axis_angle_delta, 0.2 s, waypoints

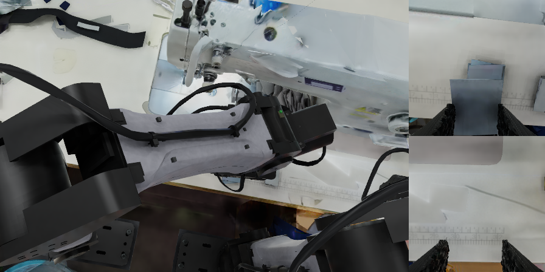R 164 -396 64, 33 1 -94, 0 -100 -1, 44. L 168 -108 55, 14 -2 -99, 8 -100 3, 36. Camera -3 -2 708, 30 -7 -95, 17 -98 12

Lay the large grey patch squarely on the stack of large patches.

right position: 0.0 0.0 0.0; gripper: 4.4
left position: 0.1 -0.8 -1.3; rotation: 0.24 0.84 -0.48 7.2; gripper: 3.4
